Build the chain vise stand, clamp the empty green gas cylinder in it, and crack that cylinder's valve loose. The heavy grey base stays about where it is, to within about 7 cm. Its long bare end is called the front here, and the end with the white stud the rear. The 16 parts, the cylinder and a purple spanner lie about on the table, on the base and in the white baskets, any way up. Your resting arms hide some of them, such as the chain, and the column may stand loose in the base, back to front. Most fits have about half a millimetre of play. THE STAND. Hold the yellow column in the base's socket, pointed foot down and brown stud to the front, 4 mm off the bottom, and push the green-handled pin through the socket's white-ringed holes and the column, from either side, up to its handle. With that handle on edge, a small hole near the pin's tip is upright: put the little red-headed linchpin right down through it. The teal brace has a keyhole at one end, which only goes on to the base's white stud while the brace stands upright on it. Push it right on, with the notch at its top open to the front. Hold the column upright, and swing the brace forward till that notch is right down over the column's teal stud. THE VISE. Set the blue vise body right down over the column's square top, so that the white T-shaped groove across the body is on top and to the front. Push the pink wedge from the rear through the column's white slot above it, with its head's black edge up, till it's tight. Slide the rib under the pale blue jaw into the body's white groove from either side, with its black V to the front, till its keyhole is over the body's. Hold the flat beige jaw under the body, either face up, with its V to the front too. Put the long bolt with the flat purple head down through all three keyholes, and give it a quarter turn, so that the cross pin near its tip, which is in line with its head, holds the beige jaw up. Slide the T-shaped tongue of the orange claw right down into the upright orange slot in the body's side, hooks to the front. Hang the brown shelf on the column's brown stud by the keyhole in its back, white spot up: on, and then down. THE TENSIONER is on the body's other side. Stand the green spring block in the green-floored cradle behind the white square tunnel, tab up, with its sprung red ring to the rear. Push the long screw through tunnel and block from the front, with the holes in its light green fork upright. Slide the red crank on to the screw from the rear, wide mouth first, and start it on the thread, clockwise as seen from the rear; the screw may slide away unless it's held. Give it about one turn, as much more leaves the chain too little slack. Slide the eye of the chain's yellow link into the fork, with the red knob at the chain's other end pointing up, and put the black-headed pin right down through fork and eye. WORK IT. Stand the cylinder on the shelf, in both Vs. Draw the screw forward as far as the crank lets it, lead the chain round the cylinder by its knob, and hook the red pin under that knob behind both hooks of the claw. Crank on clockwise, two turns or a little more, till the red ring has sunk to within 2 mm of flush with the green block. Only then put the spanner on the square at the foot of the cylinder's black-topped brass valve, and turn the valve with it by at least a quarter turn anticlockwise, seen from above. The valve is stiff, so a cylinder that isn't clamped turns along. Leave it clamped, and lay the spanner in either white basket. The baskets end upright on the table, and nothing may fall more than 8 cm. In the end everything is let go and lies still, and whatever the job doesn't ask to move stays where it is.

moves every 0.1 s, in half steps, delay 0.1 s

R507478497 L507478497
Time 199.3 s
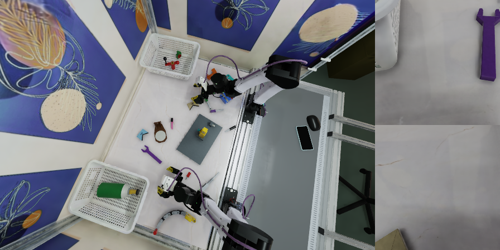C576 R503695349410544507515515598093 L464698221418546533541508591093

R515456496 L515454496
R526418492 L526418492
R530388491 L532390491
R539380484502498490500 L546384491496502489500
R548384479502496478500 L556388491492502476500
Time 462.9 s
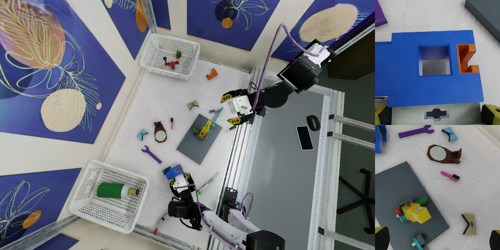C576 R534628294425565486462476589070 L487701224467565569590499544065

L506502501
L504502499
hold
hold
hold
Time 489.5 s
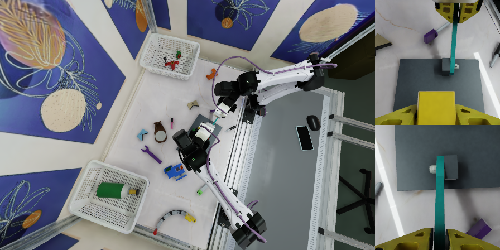C576 R543687309477590463418502557008 L519669283537565566586501450022

R500500500
hold
R499498496
R495496493500494502500
R489494490499492504500
R486492488499490506500
R482488485497490506500
R479486482497490506500
R479486480497490508500
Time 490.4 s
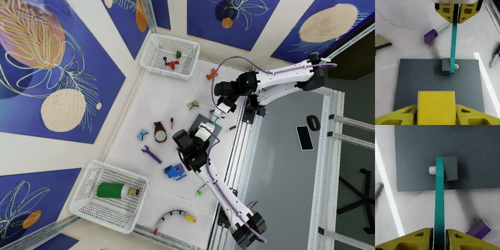C576 R543686309477590463418502557008 L519669283537565566586501450022

R478484476495492507500
R476484474494492509500
R474482471492494509500
R472484471493494507500
R473484469491496507500
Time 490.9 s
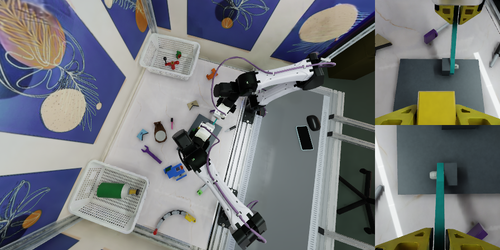C576 R542685307477590463416501554008 L519669283537565566586501450022

R471486467491496507500
R473488467491498507500
R471488467491498507500
R471486469491500507500
R471484469490500509500
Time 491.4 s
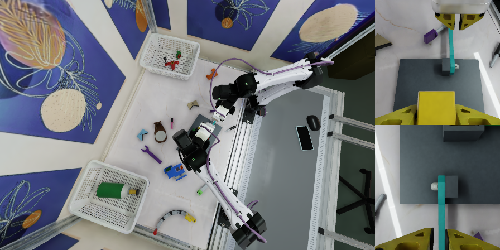C576 R540684304477590462415501553008 L519669283537565566586501450022

R471486469490500509500
R471486469490498509500
R472488473491498507500
R475488478493498507500
R479490480493498507500
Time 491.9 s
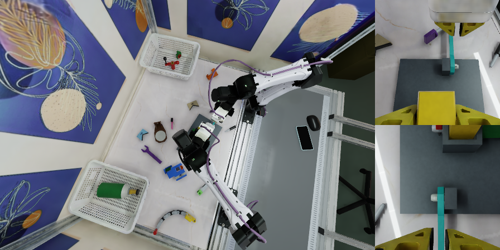C576 R538684302477589461416501554008 L519669283537565566586501450022

R481490483493498507500
R481490483493498507500
R481490483493498507500
R484490483493498505500
R490492486493498503500
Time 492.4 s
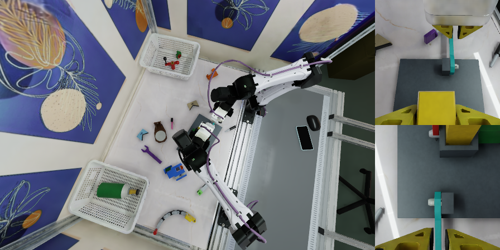C576 R537683301475588460416500554008 L519669283537565566586501450022

R495494491
R499498494
hold
hold
hold
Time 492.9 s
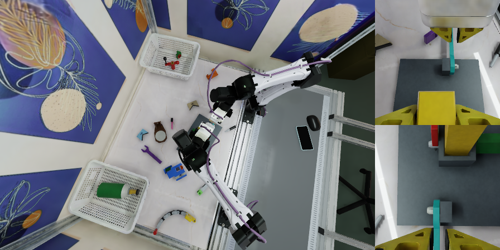C576 R536682299474587458415501553008 L519669283537565566586501450022

hold
hold
R510508514498500502520
R516516525495500505520
R530528541490500509511
